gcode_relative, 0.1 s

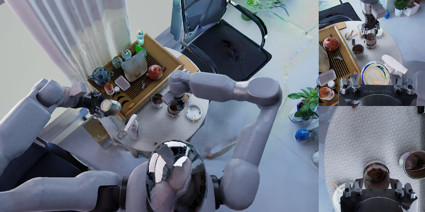R 446 -65 87, 0 0 -100, 74 67 0, 61. L 354 235 332, 14 -56 -82, -97 -24 0, 70. Camera -10 46 1311, 35 -2 -94, -1 -100 2

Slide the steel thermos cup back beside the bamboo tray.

T1 G91 G1 X-8.4 Y5.4 Z3.3 A0.0 B-0.2 C-0.2 S49.4
T2 G91 G1 X0.0 Y0.0 Z0.0 A0.0 B0.0 C0.0 S50.1
